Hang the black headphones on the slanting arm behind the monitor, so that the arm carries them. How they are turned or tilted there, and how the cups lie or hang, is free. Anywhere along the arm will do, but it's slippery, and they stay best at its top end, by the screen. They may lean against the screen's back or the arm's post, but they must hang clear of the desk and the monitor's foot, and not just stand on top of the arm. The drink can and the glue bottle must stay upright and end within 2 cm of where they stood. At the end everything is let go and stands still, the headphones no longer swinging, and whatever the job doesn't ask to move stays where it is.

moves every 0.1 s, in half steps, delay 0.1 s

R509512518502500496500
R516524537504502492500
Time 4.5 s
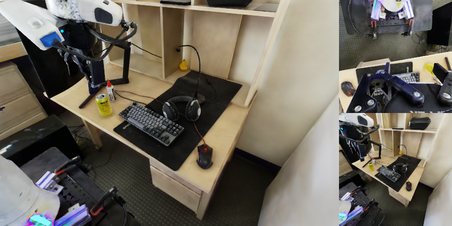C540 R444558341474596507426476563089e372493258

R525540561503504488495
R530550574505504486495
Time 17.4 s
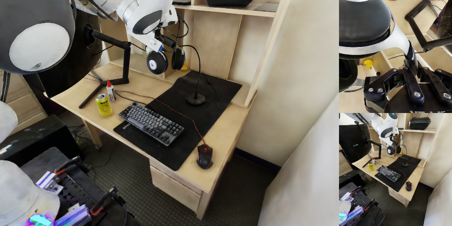C540 R476563458476566571417448521018e447502304

R502504498
R502504498
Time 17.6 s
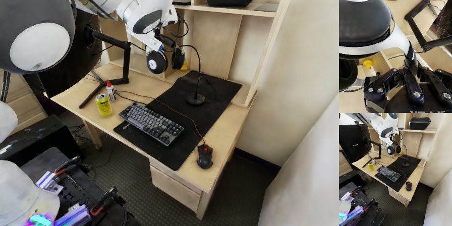C540 R475563458476566571417448520018e447502304

R504504498
R504504498
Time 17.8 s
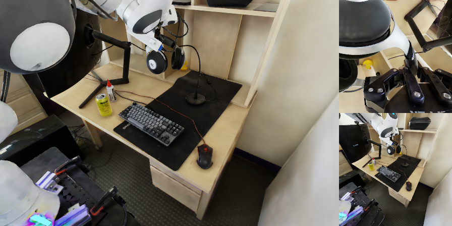C540 R475563458476566571417448520018e447502304

R502504498
hold
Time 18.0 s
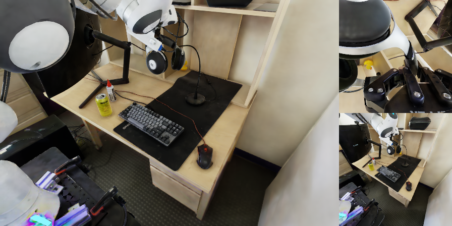C540 R475564458476567571417448521018e447502304

hold
hold
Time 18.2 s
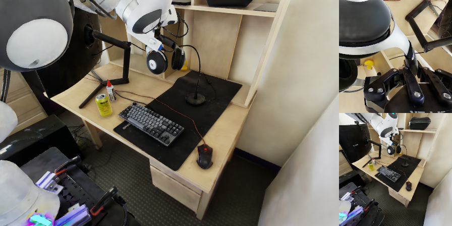C540 R476564458477567570417448522018e446501305

hold
hold
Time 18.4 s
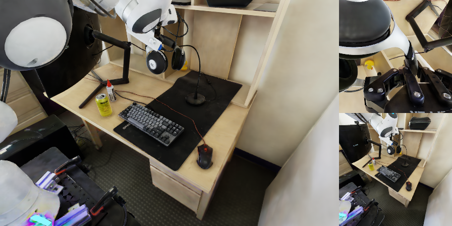C540 R476564458477567570417449522018e446501305

hold
R484488509506494506490
R471472518511490511490
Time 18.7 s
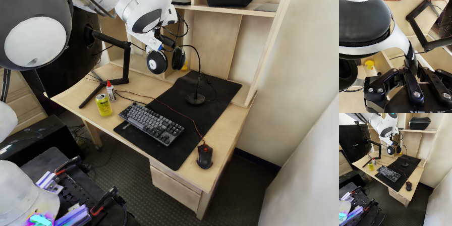C540 R476564458477567570417448522018e446501305

R442444535519480519490
R421416550527472527490
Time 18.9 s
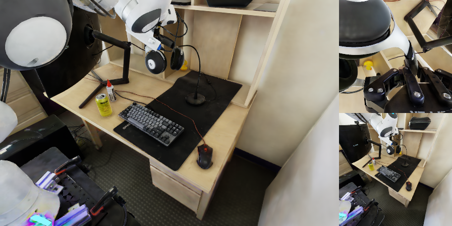C540 R473563458475566570418446521018e446501305

R411398561534468534490
R409390565538466538490
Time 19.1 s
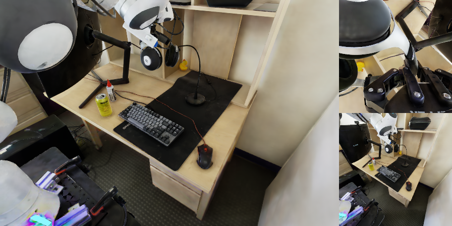C540 R467557462467562571420441514018e448503305

R413388565542464540490
R415388565542464540490
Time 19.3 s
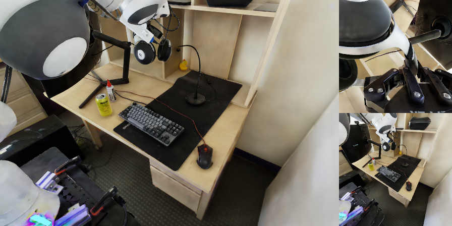C540 R459550466457554572425434504018e451506307

R417388565542464542490
R419388564542466542490
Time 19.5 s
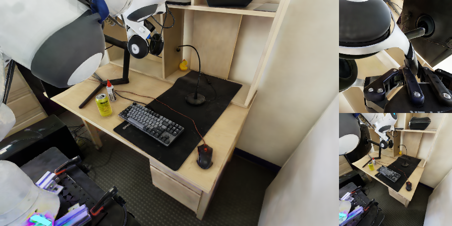C540 R451543471446545572431428493018e454510309

R427400560540470540490
R437414555538474536490
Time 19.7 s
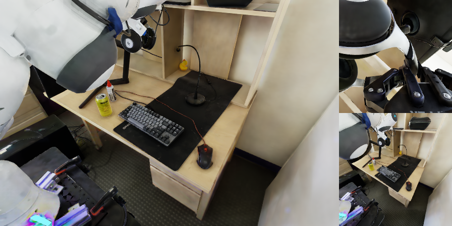C540 R443536475437534570438423482018e457515314

R445426551534476534490
R447436549532478532490
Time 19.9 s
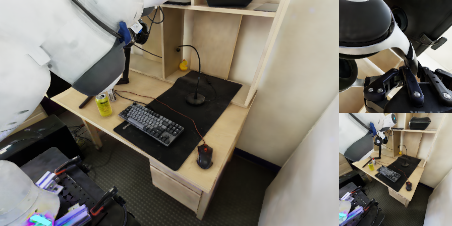C540 R436531479431525568445421473018e459520318

R449442549532478532490
R447448549530480530490
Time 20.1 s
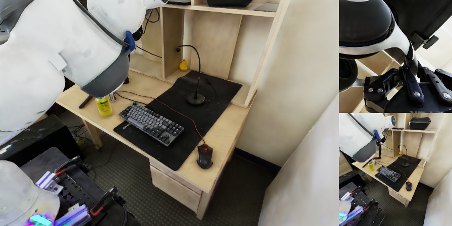C540 R430528483426517565452419466018e459524323

R468458538525486525490
R468466540523486525490
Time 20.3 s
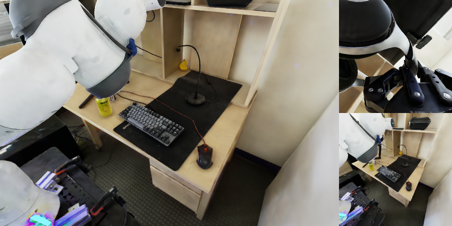C540 R424525486422509561459419459018e459527328

R466470540523486527490
R456470546526484529490
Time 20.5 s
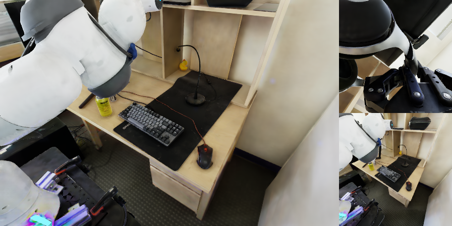C540 R419523489419504559463418455018e458530333

R470476540523488525490
R468484544521488525490
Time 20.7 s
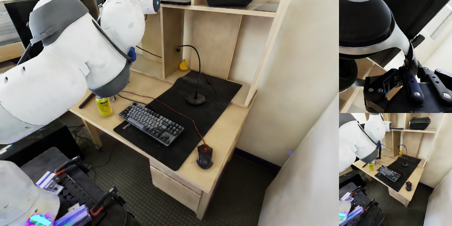C540 R414521492417498555469419450018e457533337

R466488546521488525490
R461490550523486527490
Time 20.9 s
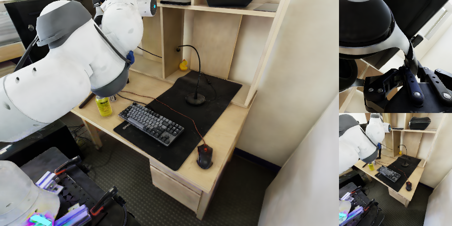C540 R409521495415493552474420447018e454537342

R478492541519490523490
R488520537515494521490
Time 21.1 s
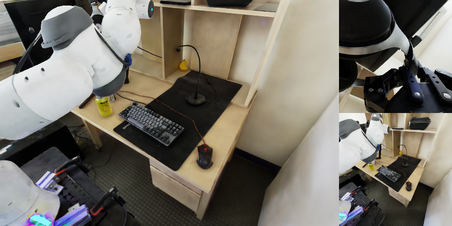C540 R403520498413488548479421443018e452539347

R500546530513498517490
R511562523511500515490
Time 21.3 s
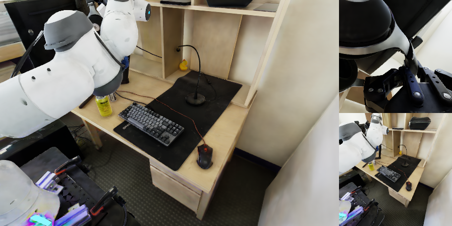C540 R399520500412484546483422440018e449542351

R515572521509502512490
R519572523507502510490
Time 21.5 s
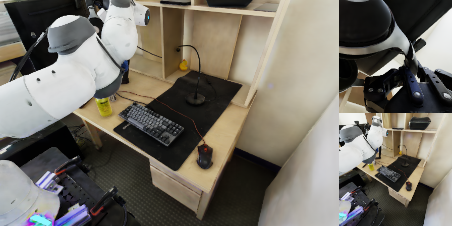C540 R398524502412482545485422439018e448545353

R517568523504502508490
R513570517504502508490
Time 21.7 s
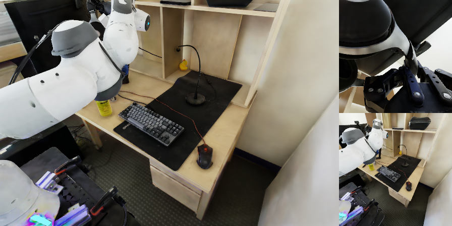C540 R398529503413481545485422439018e448548354

R509574514504502506490
R504584508504502506490
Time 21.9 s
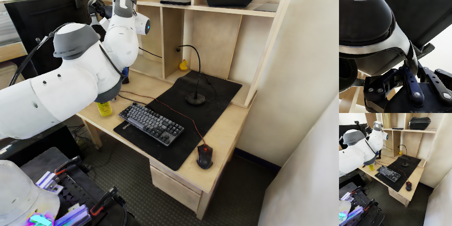C540 R397533504413481545486422439018e447550355

R500590504504502506490
R496592496505502510490e512536495
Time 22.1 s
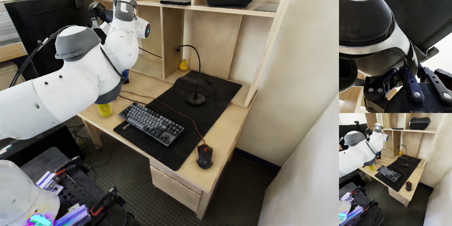C540 R397538505413481545486422439018e447552356

R489590489505502512490e517534489
R483588481503502512490
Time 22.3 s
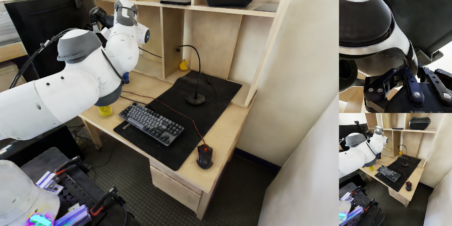C540 R395544505413480545487422439018e447554356

R481582477503502512490
R489564479503502512490
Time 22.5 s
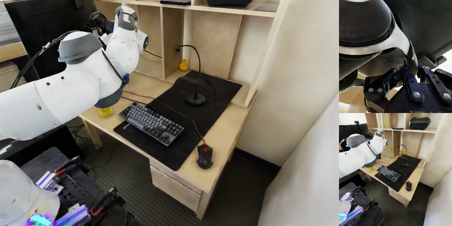C540 R393550504413478544488422438018e447555356

R495556480503504512490
R499550484501506510490e519516483
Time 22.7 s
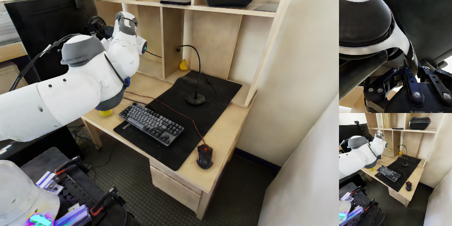C540 R391554503413476543490422438018e448557355

R499546486501506510490e517508485
R499542486500506508490
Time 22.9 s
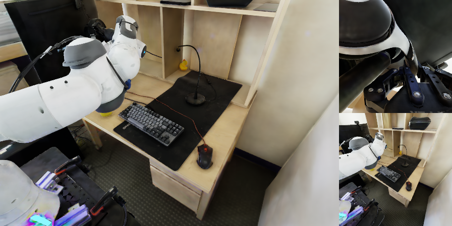C540 R390557502414474544492422438018e449558355

R499536486
R499532486
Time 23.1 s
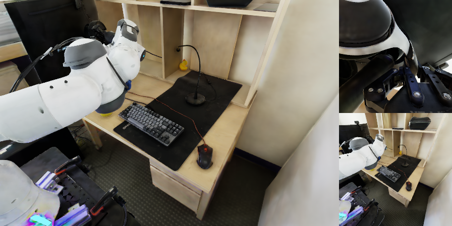C540 R390559502415472544493422438018e449559355

R499530488
R499532490e508496494
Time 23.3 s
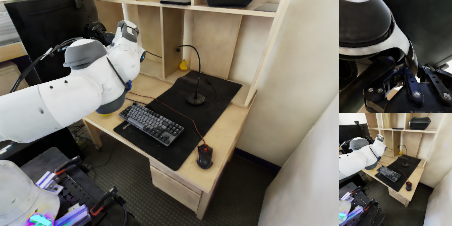C540 R390560502415472544493422438018e449559355

R501534490500502504490e506496496
R499532490
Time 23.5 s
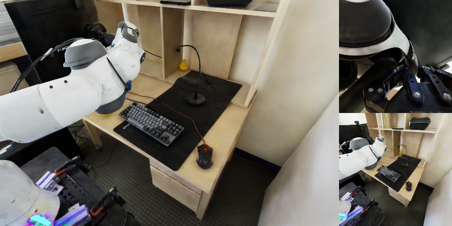C540 R390562502415472545494421439018e449559354

R497524488
R497516490
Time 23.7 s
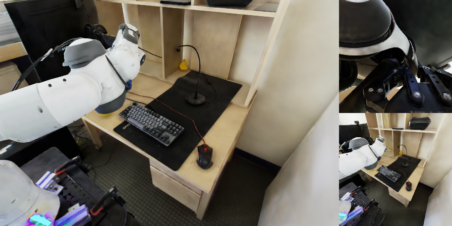C540 R390564502416471546494421439018e449559355

R497510490
R497510488
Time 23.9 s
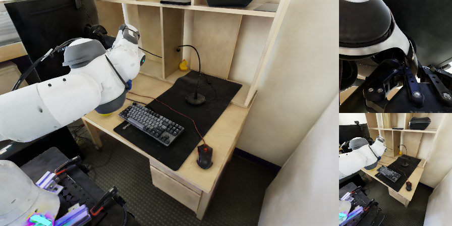C540 R390564502416471546494421439018e449559355

R497510488
R497510490
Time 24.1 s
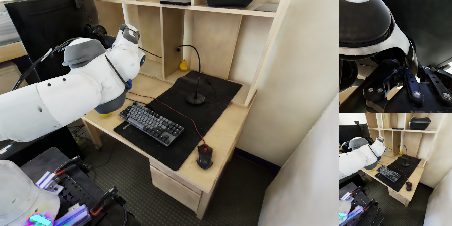C540 R390564502416471546494421439018e449558355

R500508492
R502504494
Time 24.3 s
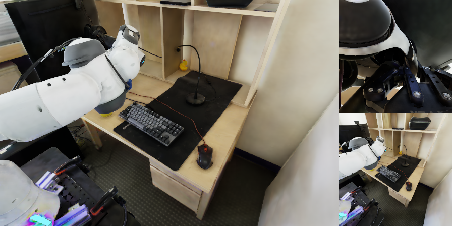C540 R389565501416471545494421439018e449558355

R502500494
R502498496
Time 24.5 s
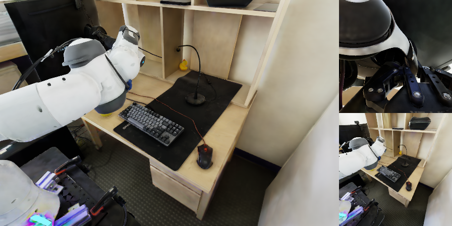C540 R389565501416471545494421438018e449558354

R502498496
hold
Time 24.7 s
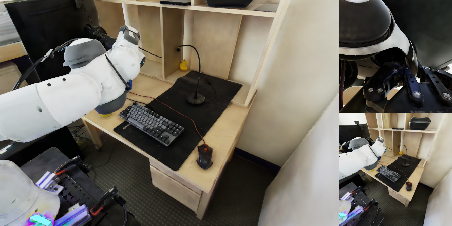C540 R390566500416471545494421438018e449559354

hold
hold
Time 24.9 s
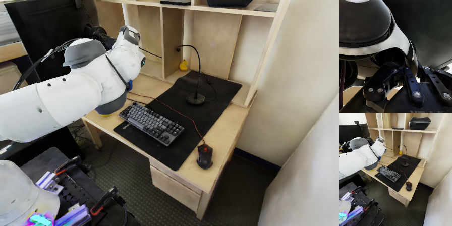C540 R390566500416471545494421438018e450558354

R500496502
R500496502
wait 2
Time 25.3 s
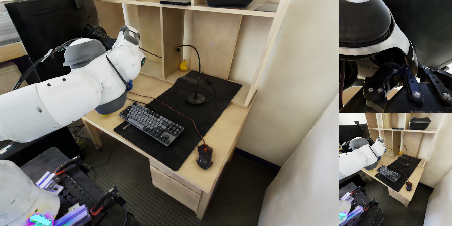C540 R390565500416471545494421438018e450558354

hold
hold
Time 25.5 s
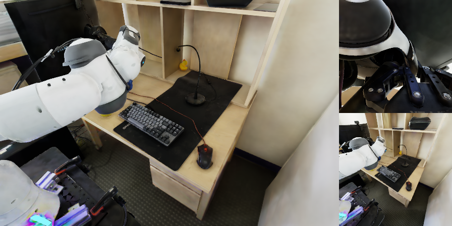C540 R390565500416471545494422438018e450558354

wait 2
R500502502500500500524
R500502502500500500524
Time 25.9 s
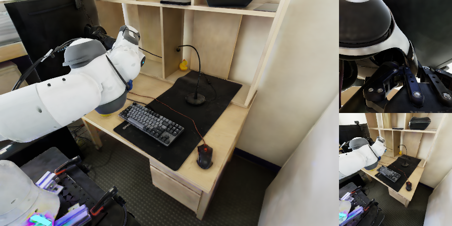C540 R390565500416471545494422438018e450558354

R500502502500502500524
R500502502500502500516
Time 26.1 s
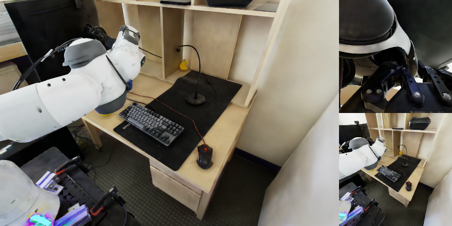C540 R390564500416470545494422438031e450558354

R502510502498502500508
R502512502
